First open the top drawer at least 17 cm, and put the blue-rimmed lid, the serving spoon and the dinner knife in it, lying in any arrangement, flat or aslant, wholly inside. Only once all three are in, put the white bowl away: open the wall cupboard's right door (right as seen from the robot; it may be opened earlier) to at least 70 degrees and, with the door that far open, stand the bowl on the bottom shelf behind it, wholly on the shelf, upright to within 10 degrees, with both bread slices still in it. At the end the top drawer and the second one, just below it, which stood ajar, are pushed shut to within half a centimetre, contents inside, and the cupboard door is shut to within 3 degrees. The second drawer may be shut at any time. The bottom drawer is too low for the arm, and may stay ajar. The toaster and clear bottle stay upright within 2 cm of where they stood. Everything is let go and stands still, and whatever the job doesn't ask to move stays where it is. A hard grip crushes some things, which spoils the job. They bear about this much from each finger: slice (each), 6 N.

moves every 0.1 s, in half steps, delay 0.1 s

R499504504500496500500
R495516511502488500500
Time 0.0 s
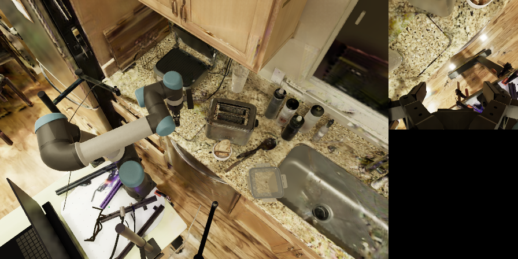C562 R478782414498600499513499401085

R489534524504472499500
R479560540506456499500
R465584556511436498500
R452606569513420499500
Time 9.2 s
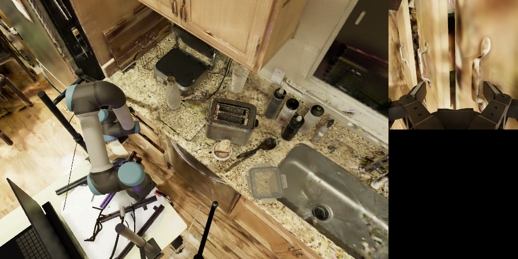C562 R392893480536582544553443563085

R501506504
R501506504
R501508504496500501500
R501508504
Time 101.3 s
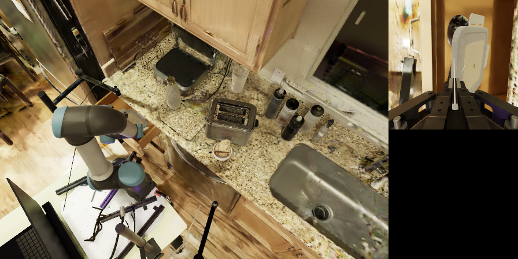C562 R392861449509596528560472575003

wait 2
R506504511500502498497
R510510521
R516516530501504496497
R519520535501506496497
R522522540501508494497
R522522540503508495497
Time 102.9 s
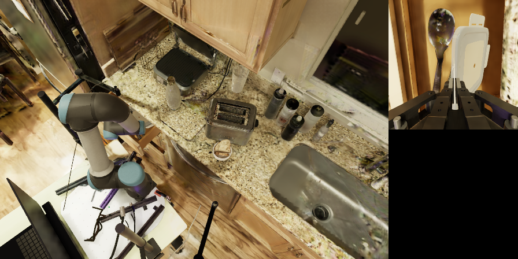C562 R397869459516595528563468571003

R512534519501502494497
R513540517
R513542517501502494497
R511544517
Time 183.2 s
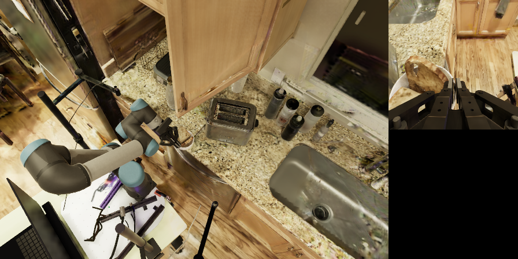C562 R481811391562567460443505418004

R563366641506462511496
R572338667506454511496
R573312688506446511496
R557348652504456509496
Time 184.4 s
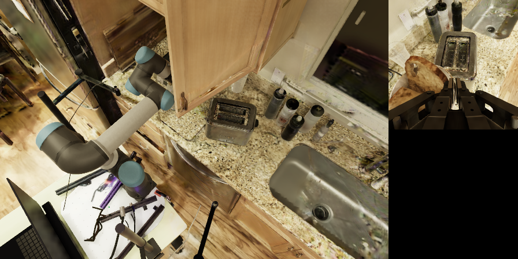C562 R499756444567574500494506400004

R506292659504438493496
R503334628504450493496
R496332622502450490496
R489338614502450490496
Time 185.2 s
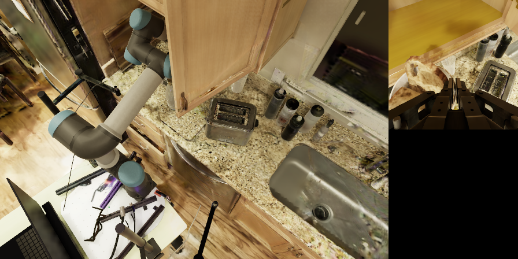C562 R499716473566569530536506407004

R489438541501480494496
R492464525501488496496
R497480516
R498490510
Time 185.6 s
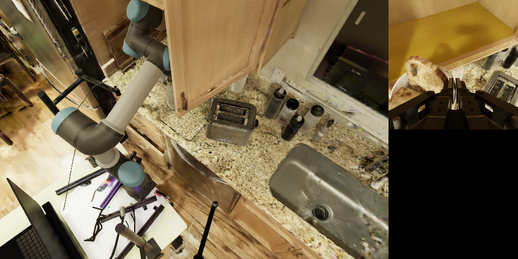C562 R498707479565567537545505411004

R499494506
R499496506
R499498504
hold
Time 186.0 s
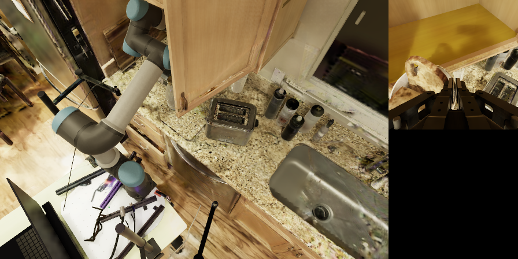C562 R497706480564567538546505411004

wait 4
R513498513500502500496
R549496546500506500496
R599496591500508500496
R647502633500512500496
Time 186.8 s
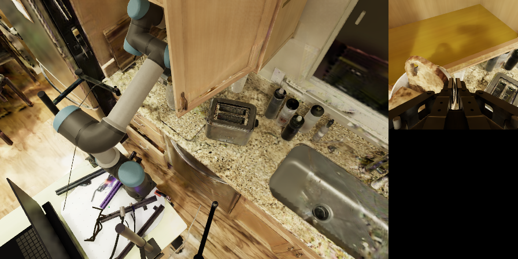C562 R499706482564567537546505411004

R680516659500514500496
R686530658500516500496
R658534629500514500496
R612530588500510500496
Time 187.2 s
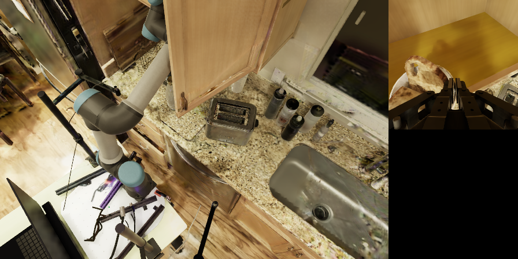C562 R518707500566567534541506409004

R570522552500506500496
R540512525
R520506511
R512504503
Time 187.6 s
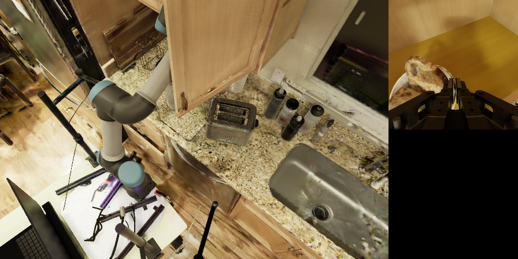C562 R528709508567567532539506408004

R506502499
R505502497
R503500497
hold
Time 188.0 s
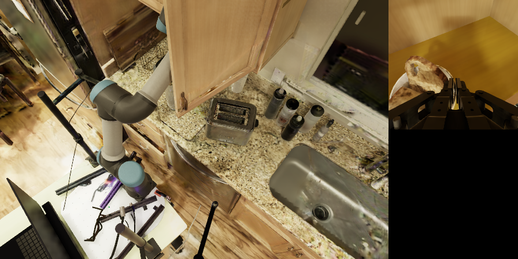C562 R529710508567567532538506408004

hold
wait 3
R498510500
R498520500
R498520500
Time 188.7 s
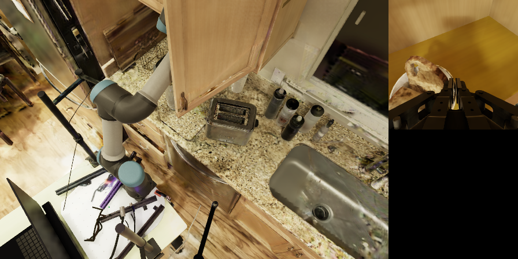C562 R529710508567567532538505408004

R498518500
R498514500
R498512500
R498510500
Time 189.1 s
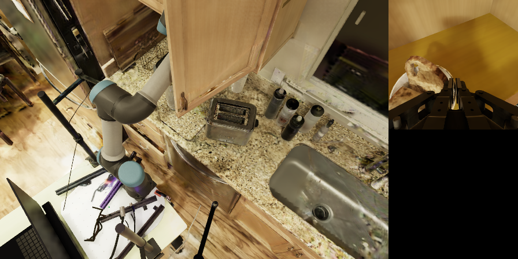C562 R529713508567567532538505408004

R498506500
hold
R496498499500500500514
R496498499500500500508
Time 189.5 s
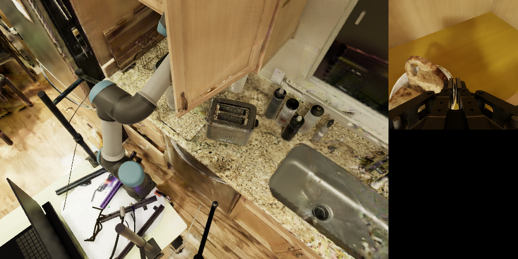C562 R529714508567567532538505408004

R498498500500500500508
R498498500500500500508
hold
hold
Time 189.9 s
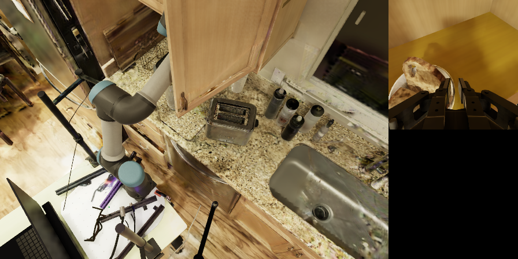C562 R529714508567567532538505408013

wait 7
R500488500
R500476500
R500476500
R500476492
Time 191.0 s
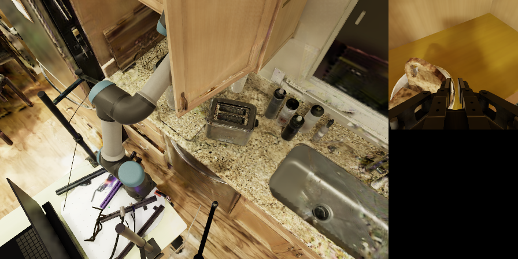C562 R529712508567567532538506408012

R499478485
R500484484
R500488484
R499490485
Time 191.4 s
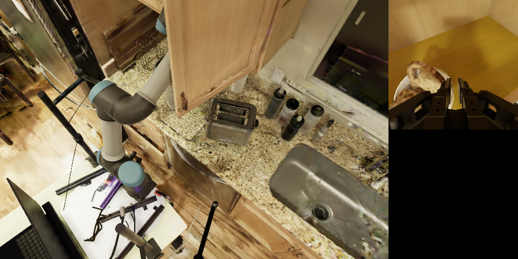C562 R528710507567567532538505408012

R501494488
R501496488
R500498490
R500500490
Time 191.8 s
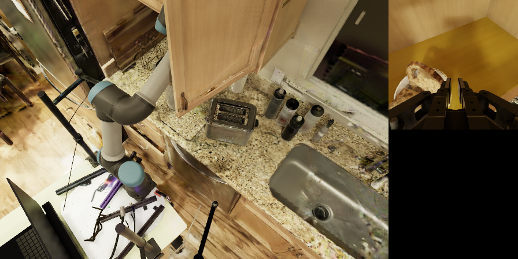C562 R528708506567567532538506408012

R500500490
R502502490
R502502490
R502502490
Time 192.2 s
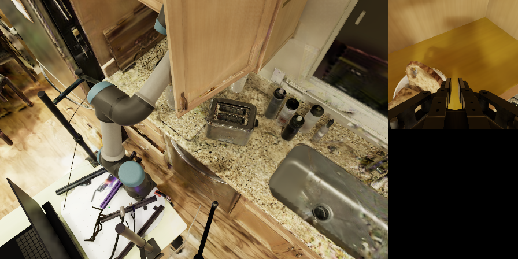C562 R528708505567567532538506408012

R502502490
R502502492
R502502492
R501504494
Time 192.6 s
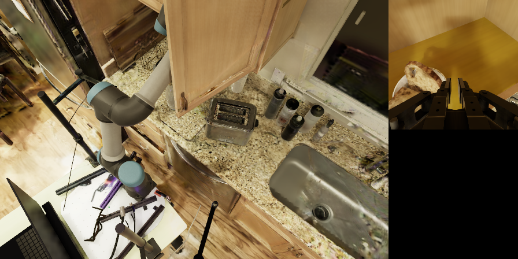C562 R528707504567567532538506408012

R503504497
R503504497
R502504498
R502504498
R502504498
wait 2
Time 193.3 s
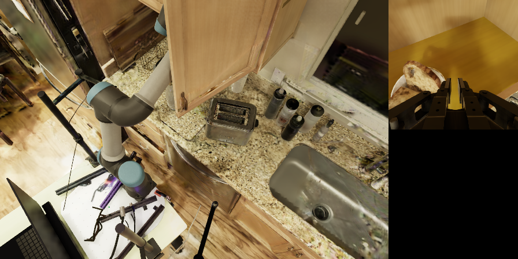C562 R528708503567567532538505408012

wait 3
R480494489
R435486459
R375478417
R319478374
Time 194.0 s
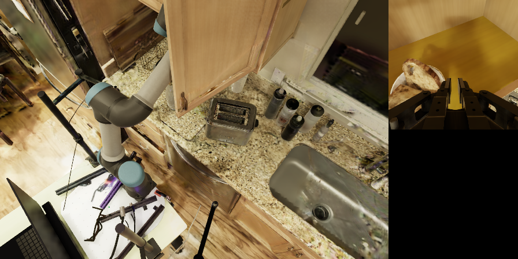C562 R526707501567567532538505408012

R285486340
R325494365
R337506366
R374510392
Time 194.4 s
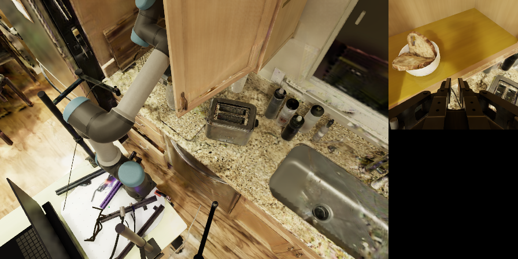C562 R504705485567567532538506408012

R412510423
R445508451
R471506473
R484504488
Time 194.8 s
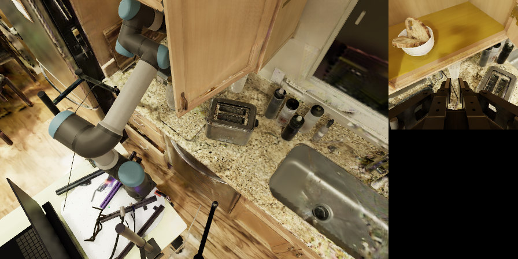C562 R492706475567567532538506408012

R493504496
hold
R503500505
R505500505
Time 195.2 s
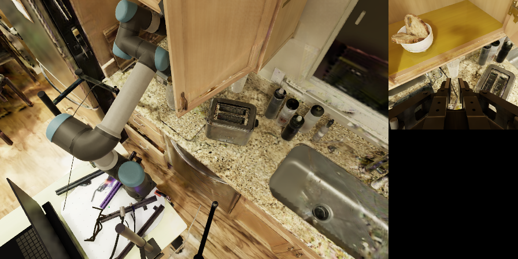C562 R490706473567567532538505408012

R505498505
R505498505
R505498505
R503498503
hold
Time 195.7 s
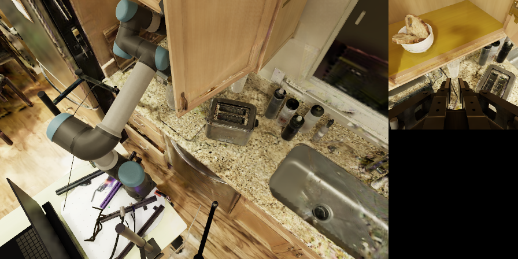C562 R490706474567567532538505408012

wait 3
R504506501
R512520511504502501500
R523544524508504502500
R541574538514508501500
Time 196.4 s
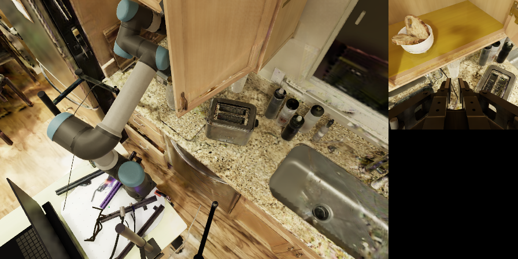C562 R491707474567567532538506408012

R555604549520512502500
R568634556524514503500
R578660556528516504500
R581682551532518505500
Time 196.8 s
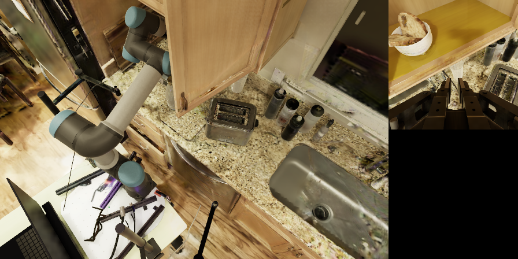C562 R497717480568565534534513407012

R581700542536520506500
R576712527538520504500
R569716513540520505500
R559714495540520505500
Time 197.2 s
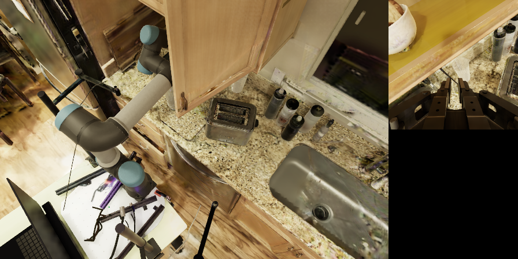C562 R507740486570561538526527407012

R546708479538518504500
R532694466536518504500
R520676457534516503500
R509656451530514503500
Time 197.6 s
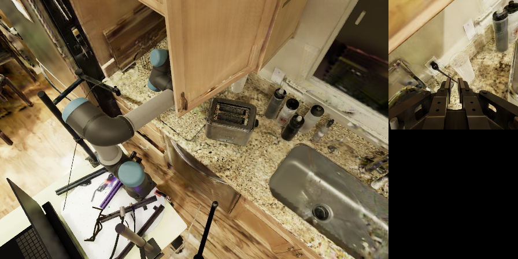C562 R514764484572556541519542411012

R501630451526512504500
R495604456522510503500
R496576464516506501500
R495550476510504502500
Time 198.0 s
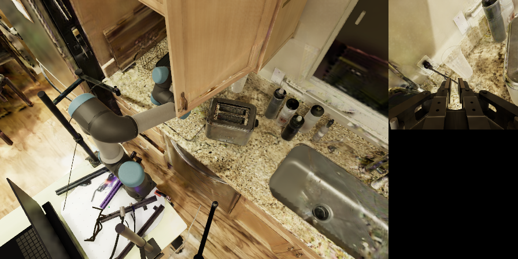C562 R514780479574552544514552416012

R495530485506502501500
R496518491
R497510495
R498508498
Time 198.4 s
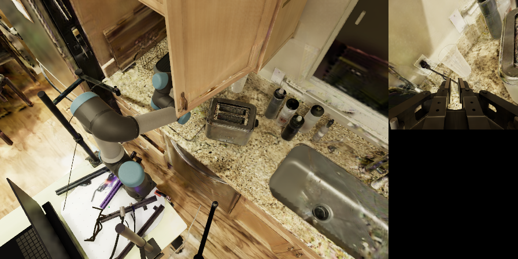C562 R514784477574550545513555417012

R498506498
R498506498
R498504498
hold
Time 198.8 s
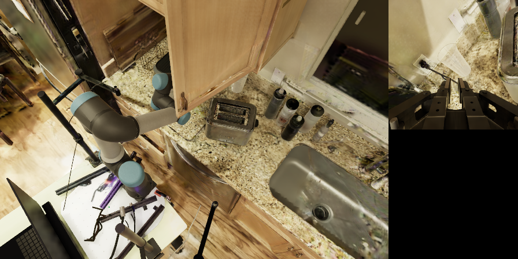C562 R514785477574550545512555417012

hold
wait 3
R504496501502502498500
R515488497507504497500
R530478492515508495500
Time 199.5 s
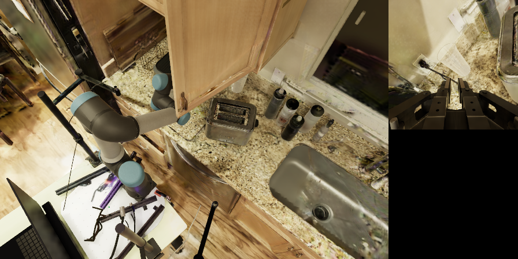C562 R514785476574550545512555418012

R549466484526512493500
R569452474537516490500
R586438462548520486500
R600426448557524482500
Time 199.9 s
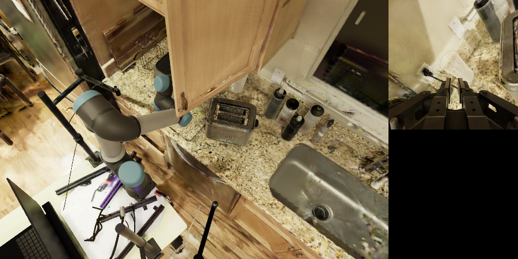C562 R519782475577544546510563423012

R607414432564526477500
R611406414571526475500
R611398397576526470500
R604392380579524466500
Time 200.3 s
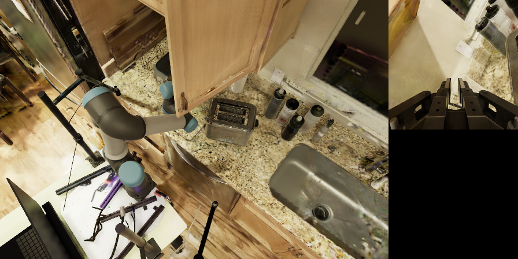C562 R532772467585525546509580440012

R593390365580522460500
R580390352579520456500
R562394342576518451500
R544400336573514448500
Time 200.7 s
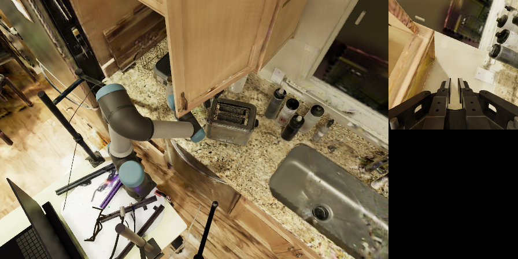C562 R544759452591497541518593468012

R525410333567510445500
R506420335562508444500
R490430342555504445500
R475442353547502445500
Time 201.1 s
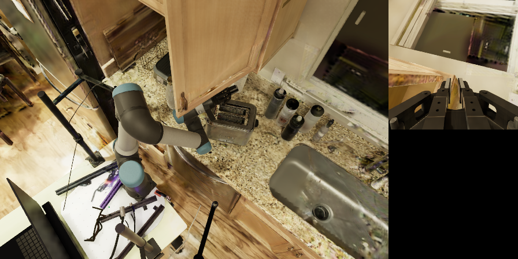C562 R548747432589466531538592494012

R464454365540500447500
R459464380533498452500
R455474396526498457500
R457482415521498462500
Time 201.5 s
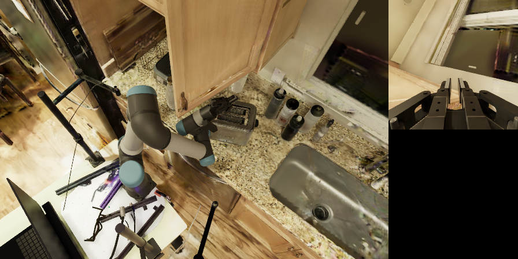C562 R545741415579442522557582510012

R463490435515498469500
R473494453511498478500
R482498471507498487500
R489500483504500493500
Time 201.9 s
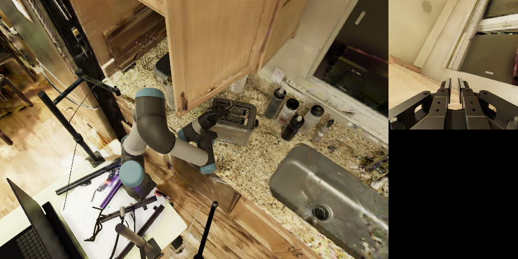C562 R540739407570431518568572516012

R495500493
R499500496
hold
hold
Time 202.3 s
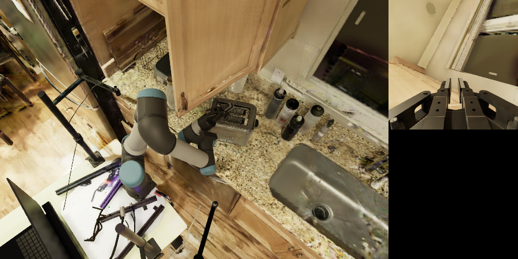C562 R539739405568429517569570517012

hold
R500488500500500500488
R500476500500500500488
R500464500500500500488
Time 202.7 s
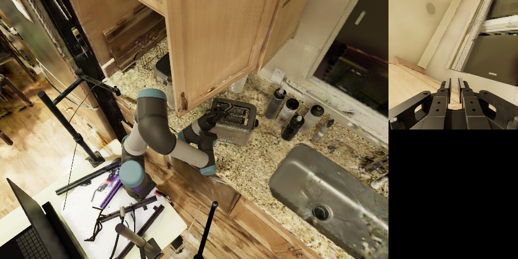C562 R539739405568429517569570517012

R500454500
R498448500500500498495
R498446500
R498454502
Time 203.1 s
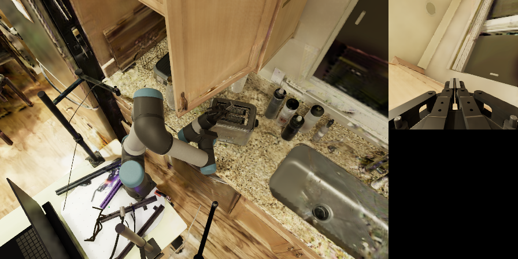C562 R539735405568429517569570517001

R498466502
R498478502
R488484510500498500499
R479488520
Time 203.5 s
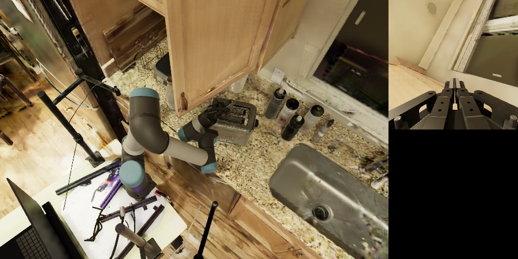C562 R540731405568429517569570517001

R473490529500496500499
R468492534
R467494538500494500499
R465496537500494500499
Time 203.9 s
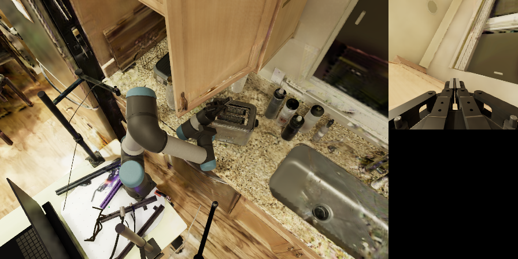C562 R537730408568429517569570518001

R465496539500494500499
R465498539500494500499
R467498540500492500499
R466498542500492502499
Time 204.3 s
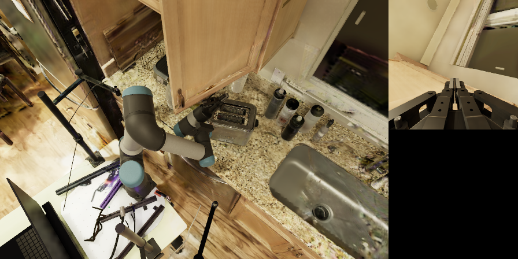C562 R533729412568429519568570520001

R466498542500492502499
R466498542498492502499
R466500542498490500499
R466500542498490500499
